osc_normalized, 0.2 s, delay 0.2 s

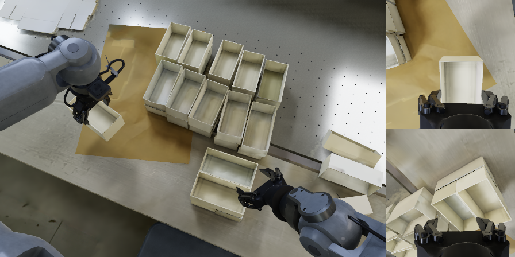R 383 -42 170, 38 44 -81, -84 52 -12, 78. L 409 433 147, 3 12 -99, -96 26 0, 77. Camera 115 7 967, 39 16 -90, 38 -92 0

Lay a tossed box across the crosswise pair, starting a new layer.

[0.075, -0.174, -0.016, 0.051, 0.141, -0.372, -0.58, -0.031, -0.310, 0.079, 0.002, 0.005, -0.222, -0.64]
